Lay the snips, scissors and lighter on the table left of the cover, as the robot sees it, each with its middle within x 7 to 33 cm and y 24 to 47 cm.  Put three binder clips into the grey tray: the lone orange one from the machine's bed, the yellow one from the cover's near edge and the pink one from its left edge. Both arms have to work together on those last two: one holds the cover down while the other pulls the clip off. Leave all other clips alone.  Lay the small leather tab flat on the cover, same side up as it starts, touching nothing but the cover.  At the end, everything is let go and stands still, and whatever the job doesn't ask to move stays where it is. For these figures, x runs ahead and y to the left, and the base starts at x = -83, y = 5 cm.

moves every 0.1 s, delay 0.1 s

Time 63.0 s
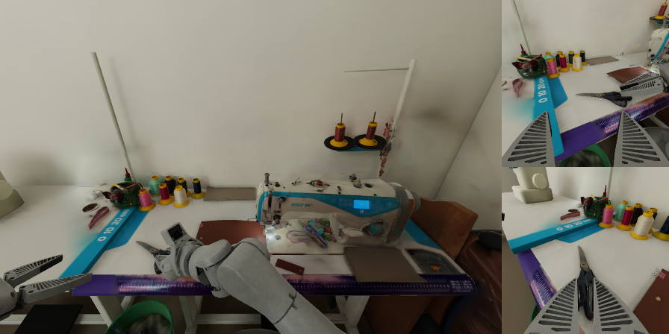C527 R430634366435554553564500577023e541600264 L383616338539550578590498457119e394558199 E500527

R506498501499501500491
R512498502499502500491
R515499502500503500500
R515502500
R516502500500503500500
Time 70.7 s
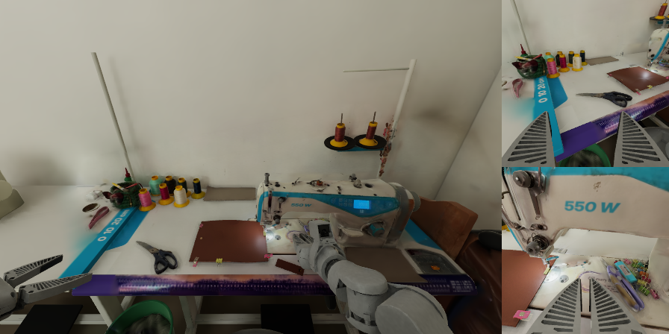C527 R543631381488546588599500513014e572602228 L383616338539550578590498457119e394558199 E500527

R513501501500503501500
R513501501
R513502501500503501500
R507502500
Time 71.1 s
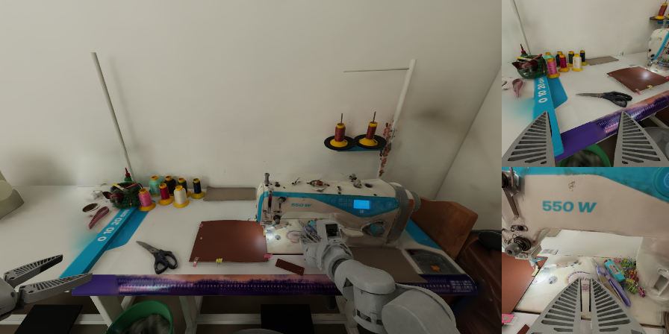C527 R549631381491546588600500510014e572601227 L383616338539550578590498457119e394558199 E500527

R507501501
R510500501501502500500
R509501501
R510502500500502500500
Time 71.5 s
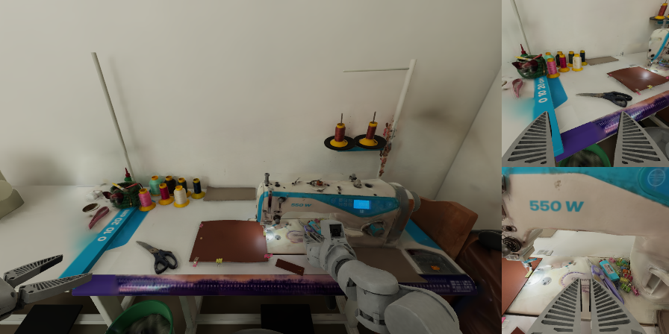C527 R552631382493546589600501508014e572601227 L383616338539550578590498457119e394558199 E500527

R510501501e496500499
R508501501
R507502500500502500500
R506503499
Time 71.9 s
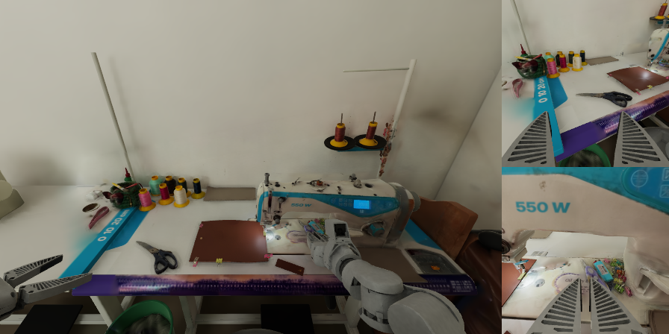C527 R555631382495545589600501506014e572601227 L383616338539550578590498457119e394558199 E500527

R506502499
R506501500
R505500501500501500500
R504500500
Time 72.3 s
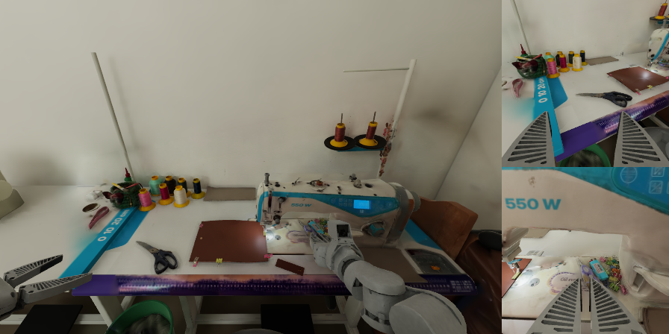C527 R557632382496545589600500504014e572601226 L383616338539550578590498457119e394558199 E500527

R505500500
R505501501500501501500
R503501500
R503501500500501501500
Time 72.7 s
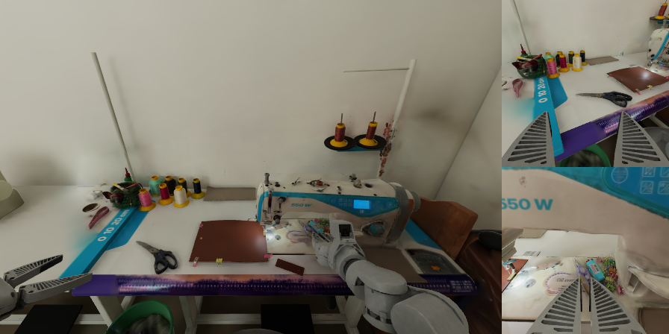C527 R560632382497545589600500503014e572601226 L383616338539550578590498457119e394558199 E500527

R503500500
R504501500
R505501500500501500500
hold
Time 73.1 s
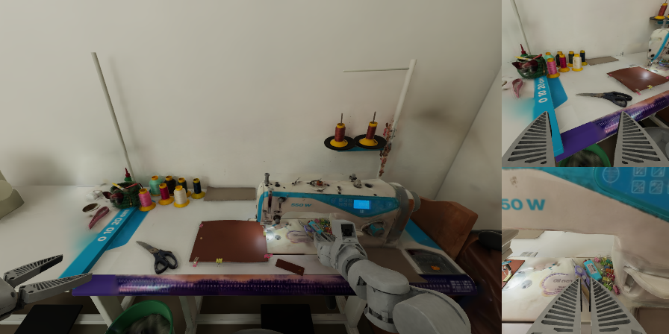C527 R561632383498545589600501502014e572601226 L383616338539550578590498457119e394558199 E500527

hold
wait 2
R500502506
R500504511
R498502513
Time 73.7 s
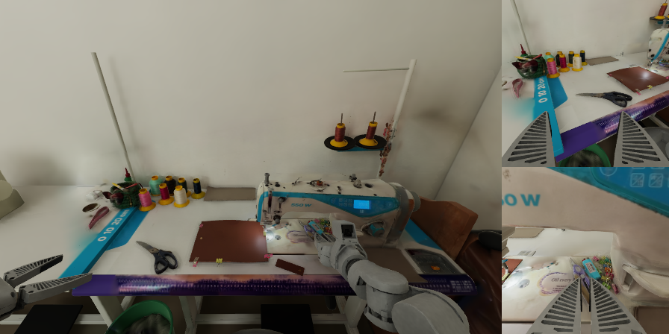C527 R562633384499546589600500501014e571602228 L383616338539550578590498457119e394558199 E500527

R498501514
R498501515
R497501513
R497501512
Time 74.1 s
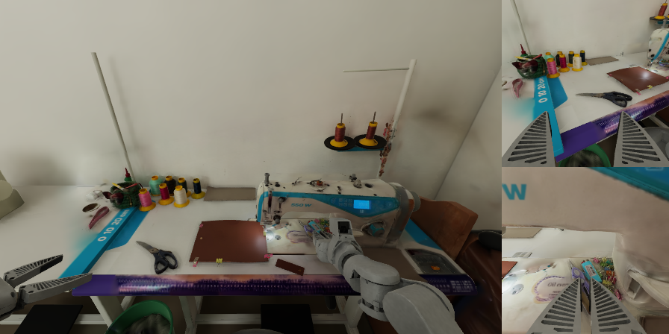C527 R562635389499546589600501501014e571603232 L383616338539550578590498457119e394558199 E500527

R498501512
R498502510
R498503507
R498504504
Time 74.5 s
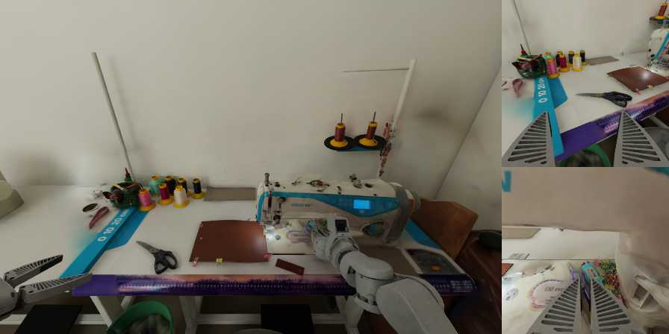C527 R562637392499546589600501501014e571603235 L383616338539550578590498457119e394558199 E500527

R498504502
R498504501
R498506500
R493505496
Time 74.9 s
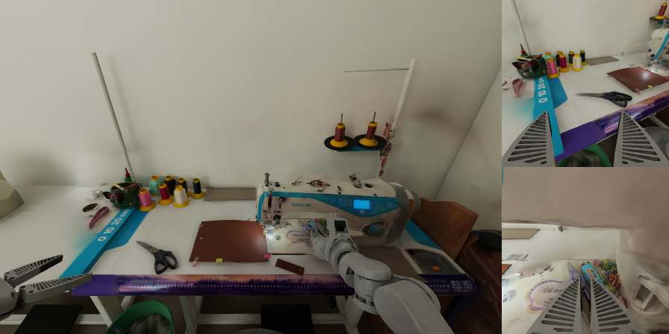C527 R562637393499544590600501501014e570603235 L383616338539550578590498457119e394558199 E500527

R487505492
R489505492
R489505492
R488505491
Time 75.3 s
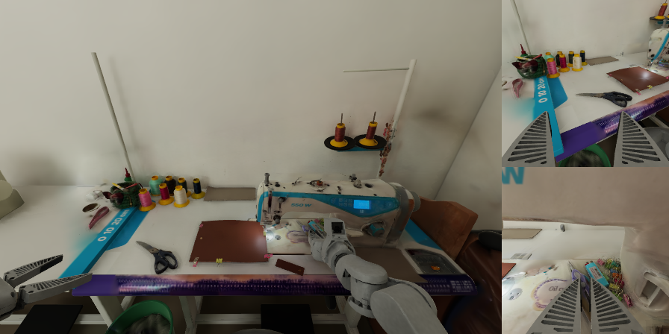C527 R559637391499544590600501501014e569603233 L383616338539550578590498457119e394558199 E500527

R489505492
R490505492
R490505492
R489505492
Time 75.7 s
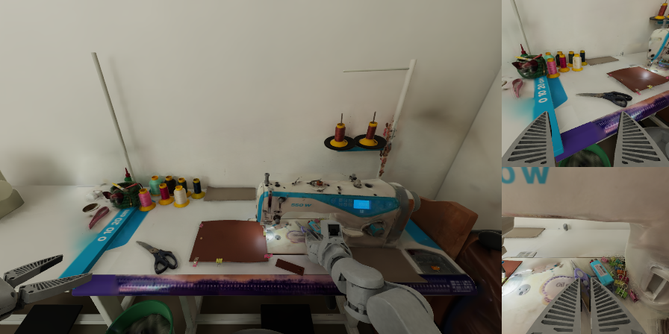C527 R556637389499544590600501501014e568603231 L383616338539550578590498457119e394558199 E500527

R492504494
R495504496
R497504497
R497498497
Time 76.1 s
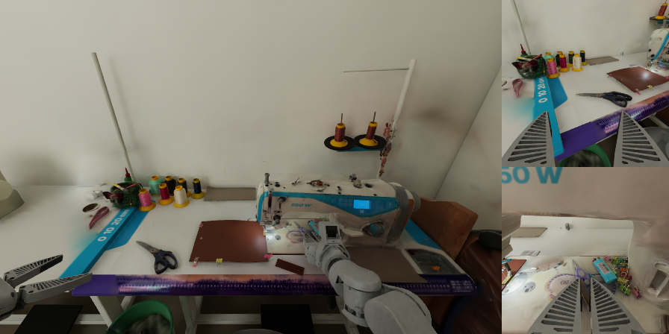C527 R554638388499544590600501501014e568603231 L383616338539550578590498457119e394558199 E500527

R497492497
R498490499
R502489500501494501534
R504489500501489501534
